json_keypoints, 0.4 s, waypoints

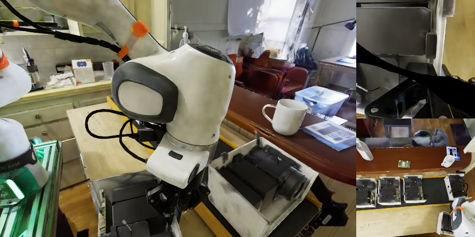R 404 -366 110, -14 1 -99, 99 -5 -14, 13. Camera 313 -607 496, 32 81 -49, 94 -35 3
{"arm": {"points": [421.1, -366.4, 229.2, 388.2, -364.9, 112.6, 420.8, -366.6, 108.1]}}

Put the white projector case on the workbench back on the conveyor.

{"arm": {"points": [416.2, -366.4, 205.9, 383.6, -364.9, 89.3, 415.8, -366.5, 84.8]}}
